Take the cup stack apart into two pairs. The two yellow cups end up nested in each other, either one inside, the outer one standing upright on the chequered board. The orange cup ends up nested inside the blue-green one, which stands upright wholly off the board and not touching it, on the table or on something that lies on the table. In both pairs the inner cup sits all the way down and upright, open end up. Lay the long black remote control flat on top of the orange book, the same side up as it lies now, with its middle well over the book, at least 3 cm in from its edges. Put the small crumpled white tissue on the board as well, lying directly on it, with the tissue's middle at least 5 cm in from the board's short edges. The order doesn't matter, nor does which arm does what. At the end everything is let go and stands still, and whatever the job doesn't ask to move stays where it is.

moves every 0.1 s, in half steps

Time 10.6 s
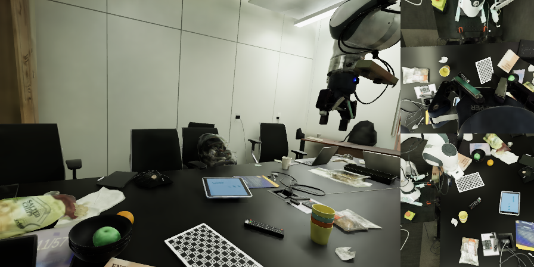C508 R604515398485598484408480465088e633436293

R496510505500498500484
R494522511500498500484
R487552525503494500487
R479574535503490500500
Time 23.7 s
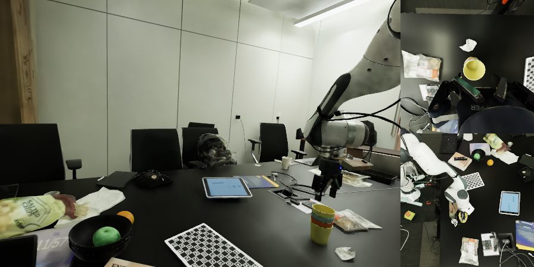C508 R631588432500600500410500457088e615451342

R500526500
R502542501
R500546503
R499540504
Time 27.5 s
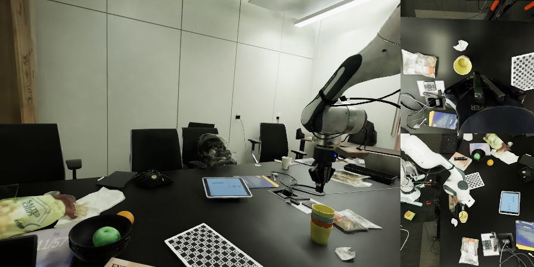C508 R622576428499600498410499456008e617445333

R528532513503502500540
R536544519503500500540
R539548519503500500540
R531540518501500498540
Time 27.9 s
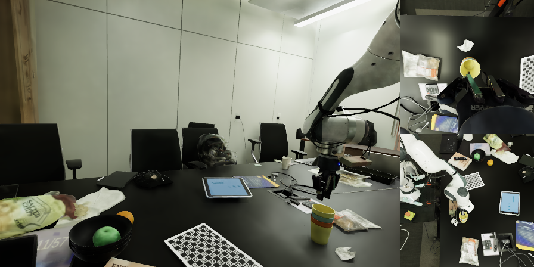C508 R629585431500600500410500457045e616448339

R518524513500500500540
R511516508502500501539
R504506505502500501530
R502502501500500500521
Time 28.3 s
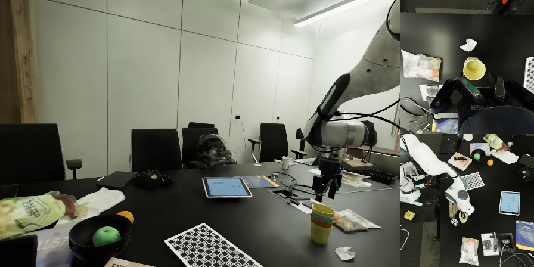C508 R631588433500600500410500457082e616450342

R498500499500500500511
hold
hold
hold
R500512500
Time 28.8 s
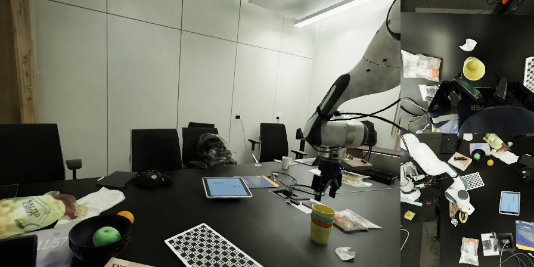C508 R631588433500600500410500457088e615451342

R500524500
R502540501
R500548503
R500540503
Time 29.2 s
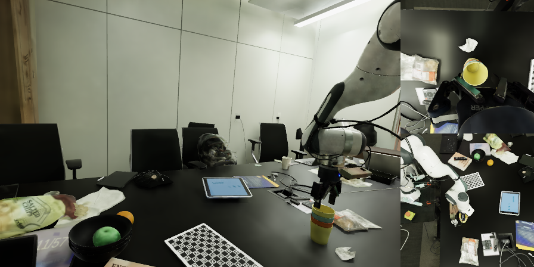C508 R631596432500600500410500457088e615454346

R499530504
R498520503
R499518502
R500512503
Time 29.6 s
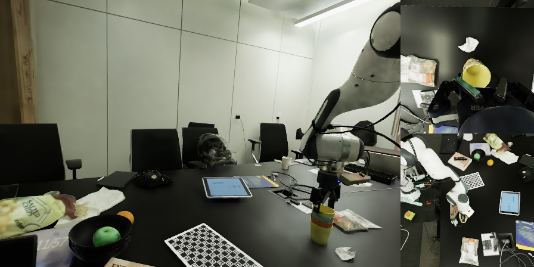C508 R631601432500600500410500457088e614456349

R500504503
R499498502500500500460
R498500499500500500460
R498498499500500500460
